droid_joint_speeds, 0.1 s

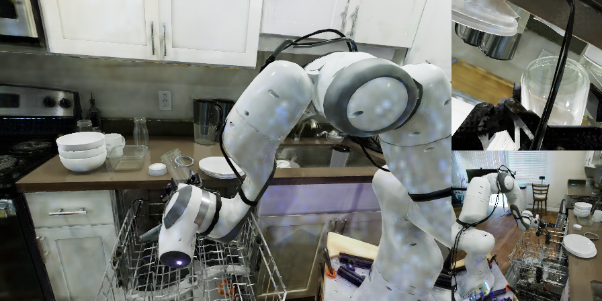R joints 35 34 -15 -118 -99 99 129, 655 -27 56, 56 -82 8, 77 48 -42, 64. Camera 224 544 419, 40 -85 -34, -89 -44 6

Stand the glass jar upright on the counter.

[-0.16, 0.22, -0.05, 0.32, -0.04, -0.04, 0.52, 0.72]
